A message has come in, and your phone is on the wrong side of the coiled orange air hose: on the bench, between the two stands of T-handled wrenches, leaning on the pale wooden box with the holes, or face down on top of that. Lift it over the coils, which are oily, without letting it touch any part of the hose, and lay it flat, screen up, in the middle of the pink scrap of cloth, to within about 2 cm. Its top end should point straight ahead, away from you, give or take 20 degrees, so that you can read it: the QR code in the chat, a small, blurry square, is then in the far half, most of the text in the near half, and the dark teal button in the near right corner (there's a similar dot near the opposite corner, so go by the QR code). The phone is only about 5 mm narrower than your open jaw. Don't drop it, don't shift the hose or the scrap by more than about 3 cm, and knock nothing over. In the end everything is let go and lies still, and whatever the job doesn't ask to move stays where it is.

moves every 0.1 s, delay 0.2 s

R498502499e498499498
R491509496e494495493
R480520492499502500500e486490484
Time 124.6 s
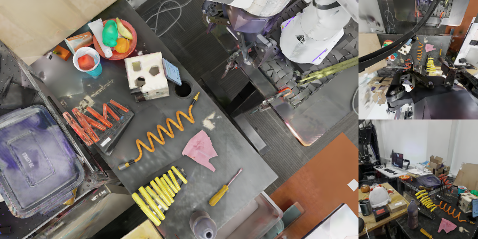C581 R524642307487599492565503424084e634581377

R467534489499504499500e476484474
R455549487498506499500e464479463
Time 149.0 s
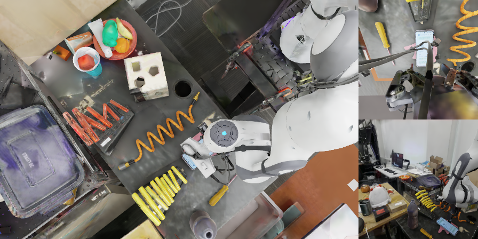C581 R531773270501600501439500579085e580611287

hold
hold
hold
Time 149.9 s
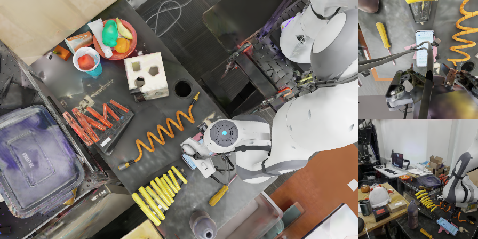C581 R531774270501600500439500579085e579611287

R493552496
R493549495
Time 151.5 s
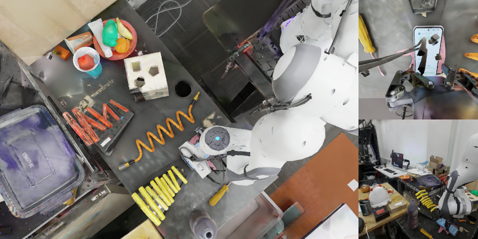C581 R529795269501600501438499578085e570629282

R500512498
R499509499
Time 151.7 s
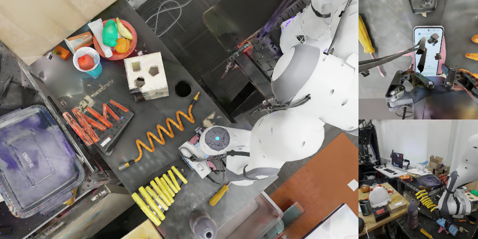C581 R529796269501600501438500578085e570630282

R499505500
hold
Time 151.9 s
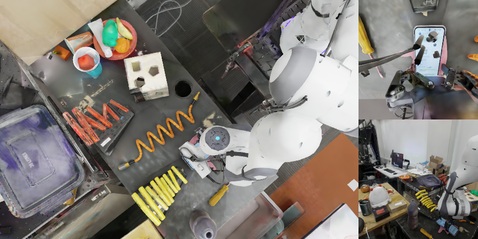C581 R529798269500600501437500578085e569633282

hold
R500498499
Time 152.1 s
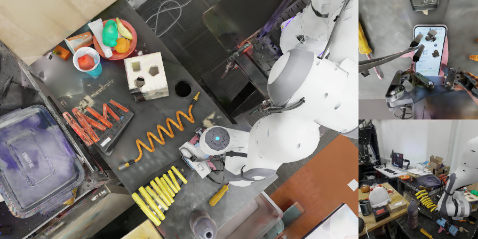C581 R529798269500600500437500578085e569633281

R501498500
R501498500
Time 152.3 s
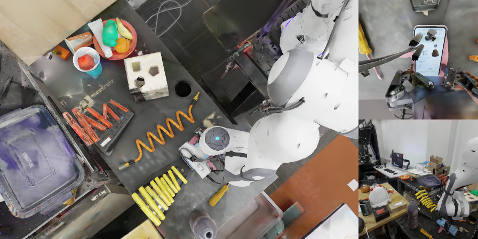C581 R529798269500600500437500578085e569633281

R501498501
R501498501
R501498501
R501498501
R501498501
R501498501500500500476
R501498501500500500476
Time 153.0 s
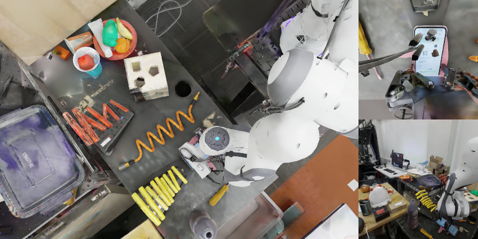C581 R529798268500600500437500578083e569633281

R501499502500500500479
R499501504501500500482
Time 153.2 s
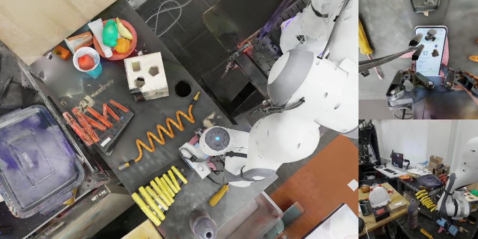C581 R529798268500600500437500577079e569633282

R499500503500500500482
R499500502500500500482
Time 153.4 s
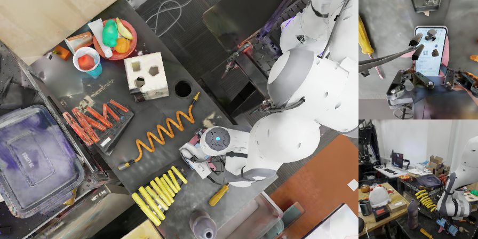C581 R529798268500600500437500578079e569633282

R499500502
hold
hold
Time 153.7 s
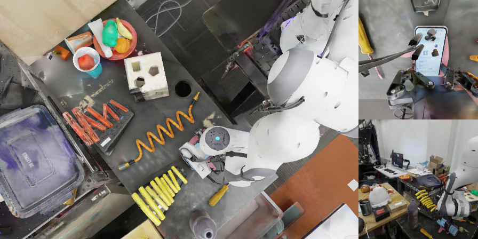C581 R529798268500600500437500578079e569633282

hold
R501497500
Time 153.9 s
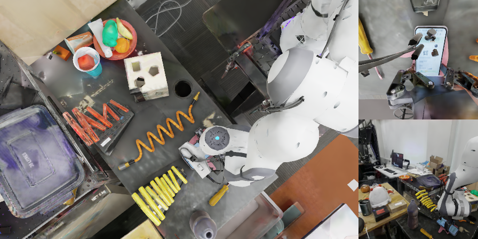C581 R529798269500600500437500578079e569633282

R501495500
R502492501
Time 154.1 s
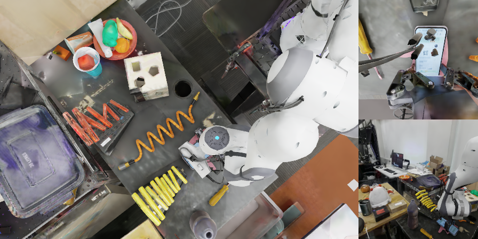C581 R529798269500600500437500578079e568632282

R504490501
R506489503
R508488503
R508487501
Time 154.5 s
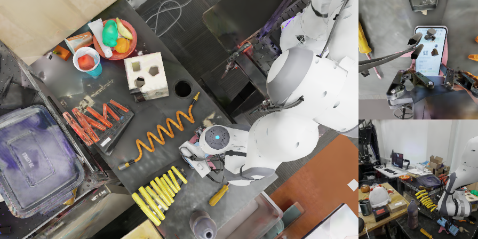C581 R529798270500600501437499578079e569632282

R507488498
R504488495
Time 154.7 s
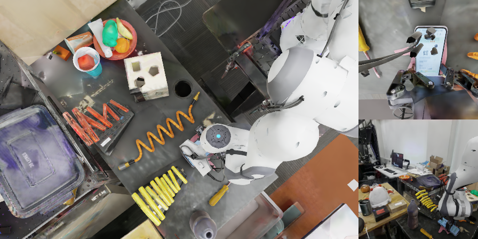C581 R530798272500600501437499578079e569632282

R503489493
R502489493
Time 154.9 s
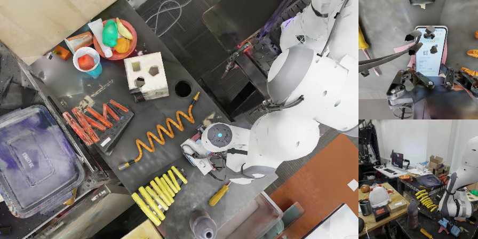C581 R531797272500600502437499578079e568632282

R502490493
R501491494
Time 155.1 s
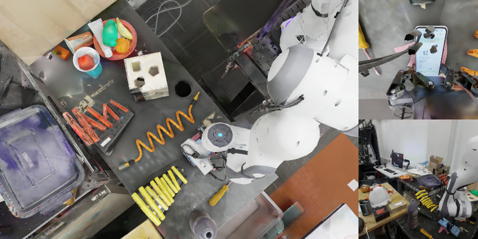C581 R531797272500600501437499578079e568631282

R501493496
R501496498
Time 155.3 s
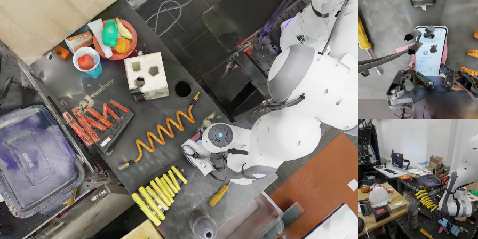C581 R531795271500600500437500578079e569630283

hold
R501502501
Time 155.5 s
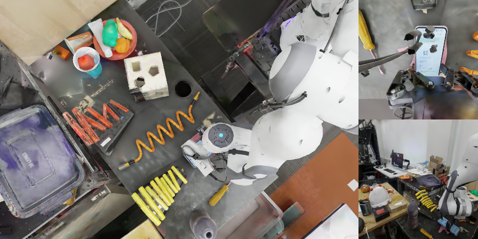C581 R531794270500600500437500578079e569629283

R501503501
R501503500
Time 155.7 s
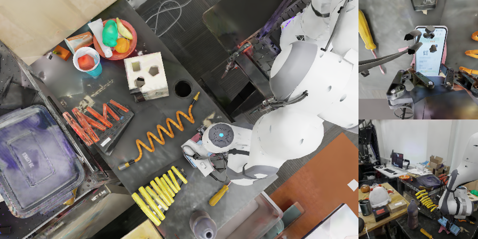C581 R531794270500600500437500578079e569628283

R500503500
R500503499
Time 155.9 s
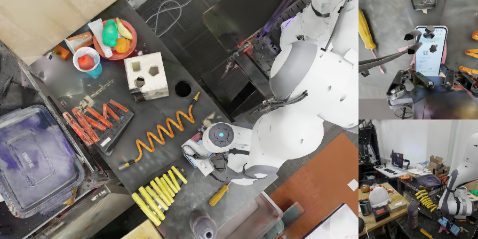C581 R531794271500600500437500578079e569628283

R500503499
R500503499
R500503499
R500502500
R499506499
R498509499
R498511499
R498512499
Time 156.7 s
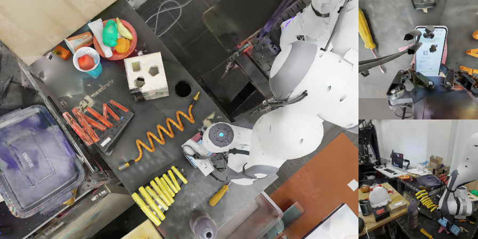C581 R532794271500600500437500578079e569629283

R498510498
R497509498
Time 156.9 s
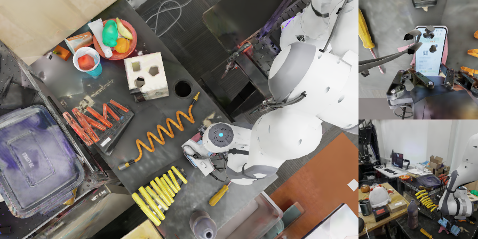C581 R532796271501600500437500578079e568630283

R497506498
R497504498
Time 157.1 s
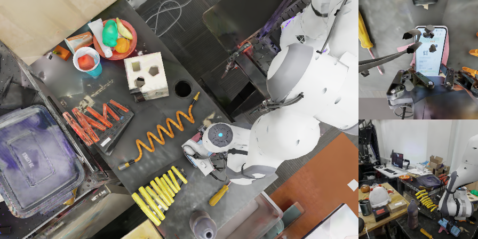C581 R532797271501600500437501578079e568631283

R497503498500500501514
R496502498500500501506
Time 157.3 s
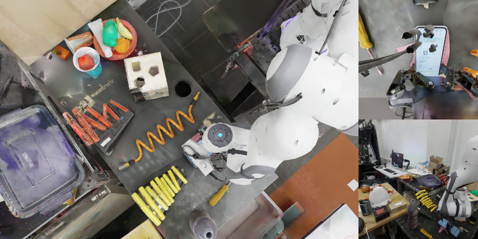C581 R532797271501600500437501578079e568631283

R496502498500500501506
R497502499
